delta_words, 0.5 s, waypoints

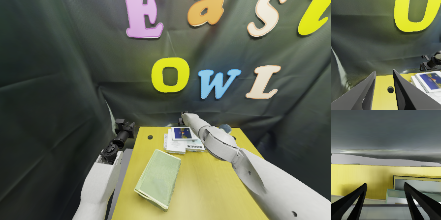R 193 744 702, 1 93 38, 100 -1 1, 76. L -225 443 424, 11 8 99, 99 0 -11, 35. Base. Camera 836, 0 61 79, 100 0 0

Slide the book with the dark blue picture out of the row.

R right 1 down 3 near 2 tipaway 0 close 1 L right 0 tipaway 0 open 1 B500500500
